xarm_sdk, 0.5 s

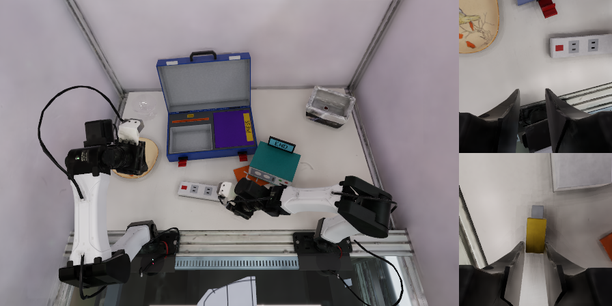R 116 -4 31, 16 63 -76, 97 -26 0, 19. L 190 301 252, 53 -18 -83, -23 -97 7, 27. Camera -179 -3 962, 50 3 -86, 0 -100 -3
right.set_servo_cartesian([115.9, -4.4, 30.7, -179.9, -40.4, 75.1])
right.set_gripper_position(196)
left.set_servo_cartesian([189.7, 300.7, 251.8, 175.5, -34.0, -10.8])
left.set_gripper_position(269)

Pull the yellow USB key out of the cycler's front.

right.set_servo_cartesian([113.2, 20.0, 32.1, -179.2, -46.1, 83.6])
right.set_gripper_position(0)
left.set_servo_cartesian([216.8, 304.6, 288.0, 180.3, -44.2, -14.9])
left.set_gripper_position(271)
